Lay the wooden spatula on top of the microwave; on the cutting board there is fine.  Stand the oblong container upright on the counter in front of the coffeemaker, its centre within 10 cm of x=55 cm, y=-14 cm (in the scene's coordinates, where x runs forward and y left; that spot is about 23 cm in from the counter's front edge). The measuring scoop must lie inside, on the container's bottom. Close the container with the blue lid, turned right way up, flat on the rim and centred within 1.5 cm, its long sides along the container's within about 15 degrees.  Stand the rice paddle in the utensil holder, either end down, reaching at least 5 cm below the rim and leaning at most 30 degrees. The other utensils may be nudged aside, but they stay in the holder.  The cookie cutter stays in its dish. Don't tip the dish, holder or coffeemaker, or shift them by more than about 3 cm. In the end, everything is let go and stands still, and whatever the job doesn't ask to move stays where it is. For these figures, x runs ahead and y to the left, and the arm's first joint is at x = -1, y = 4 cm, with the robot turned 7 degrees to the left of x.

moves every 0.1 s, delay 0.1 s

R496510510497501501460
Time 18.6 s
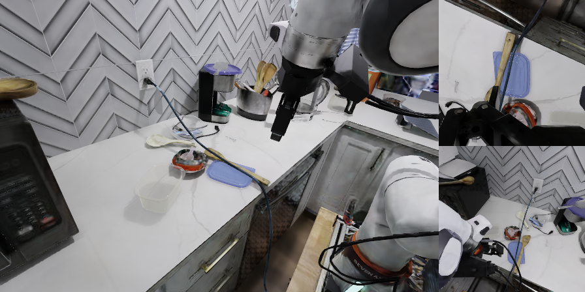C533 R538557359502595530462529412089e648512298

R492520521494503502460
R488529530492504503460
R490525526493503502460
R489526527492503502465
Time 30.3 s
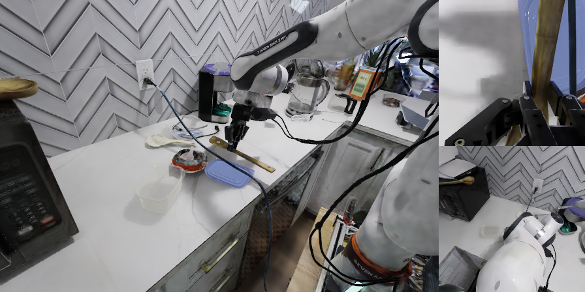C533 R517612416484596476441471425023e594498345

R483441491494507507490
R470430484493509510490
R459429477493509510490
R452433472492508510490
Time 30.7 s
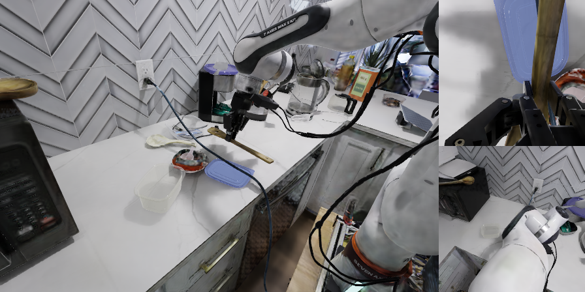C533 R514600415479594473438466429023e598497343

R449437470492508510490
R447440469492508509490
R446443468492509509490
R445444467492509509490
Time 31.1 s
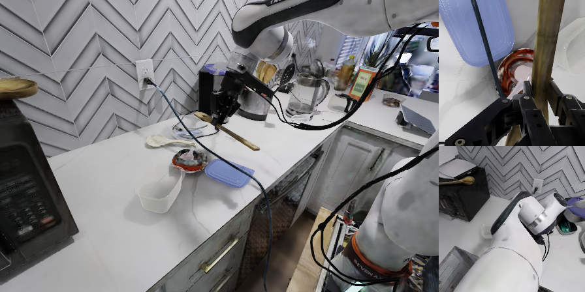C533 R499580405467589469436455438023e601496338

R445446464493509509490
R445448463494509509490
R444450461495509510490
R442452462495510510490
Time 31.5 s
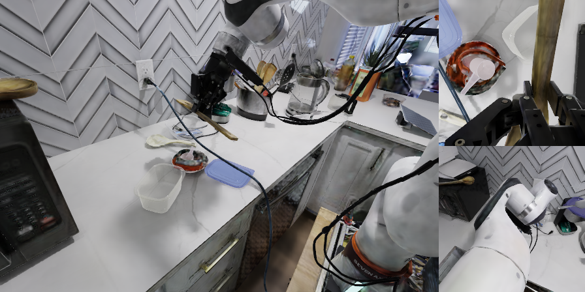C533 R484565394458585467434447447023e601496336

R448459465496509509490
R453466470497508508490
R458470473497508508490
R468478482497506507490
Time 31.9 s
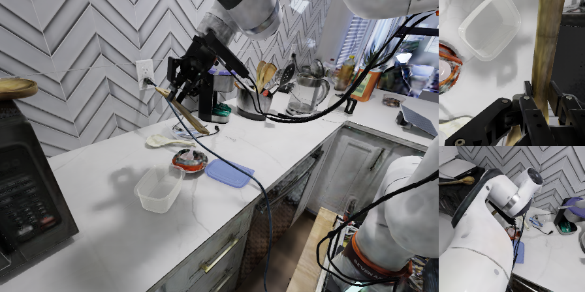C533 R470554383450581469434441453023e601496333

R469478481497506507490
R467477480498507507490
R463474476498507507490
R469478479498506506490
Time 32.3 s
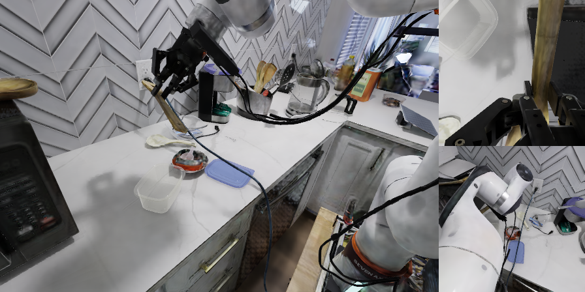C533 R462548377445578471434438457023e601496332

R468477478497505506490
R466477479497506506490
R462475477497507507490
R467480481497505506490
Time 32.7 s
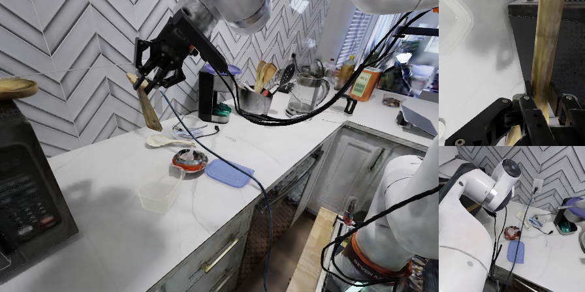C533 R455543370441576473435435460023e600496331

R465481481498505505490
R462481481498506505490
R458479479498507506490
R464483484498505505490
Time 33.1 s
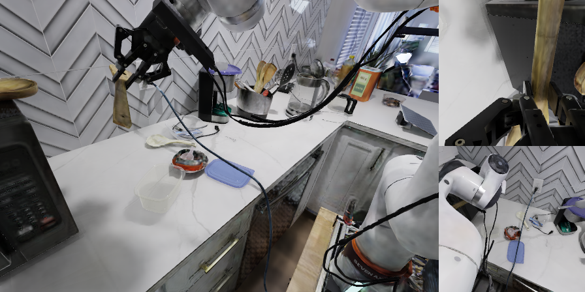C533 R448537363436573475436432464023e599496330

R463484483498505505490
R461483484499506505490
R456481481499507505490
R463485484499505504490
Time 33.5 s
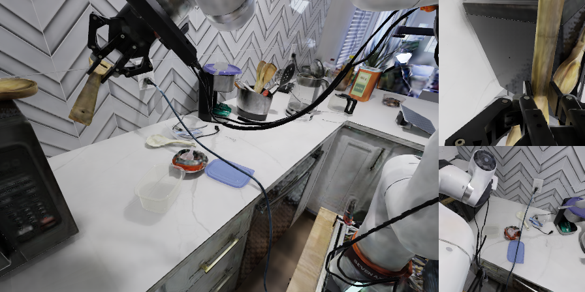C533 R438532355431569479438428469023e596496330

R460486483498505504490
R457487484498506505490
R452486481498507506490
R459489484498505505490
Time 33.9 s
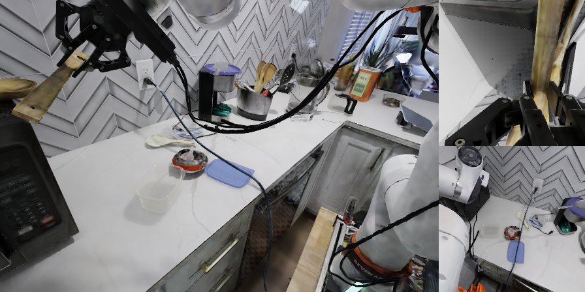C533 R429528349428567483438426472023e591497331

R457491483498505505490
R454491484498505505490
R449491482498506506490
R456493485497505505490
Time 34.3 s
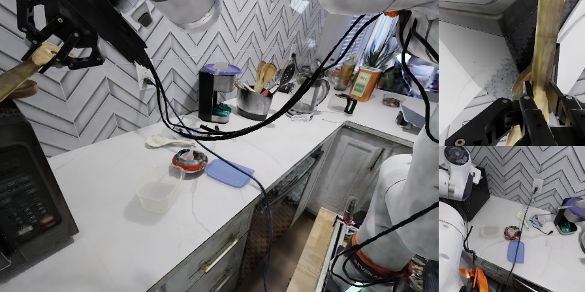C533 R420525343424564486440424475023e584499332

R454496484497505505490
R451497485498505506490
R447497482498506506490
R455498485498504505490
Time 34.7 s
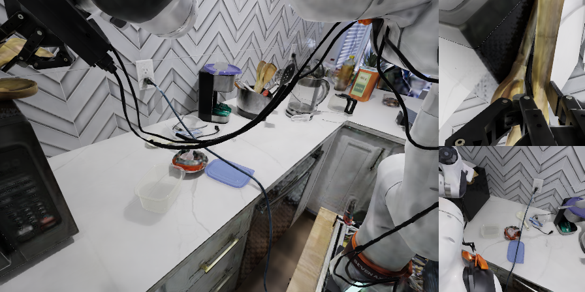C533 R410524338421561490442421479023e576502334

R452500485498504505490
R450500486498505506490
R445500484498506506490
R453501486498505505490
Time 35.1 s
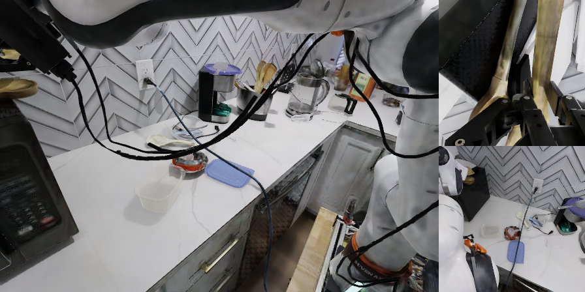C533 R399524333419558493444419483023e567507334

R451502484499505506490
R449502484499505506490
R448502482499505506490
R457502484499504505490
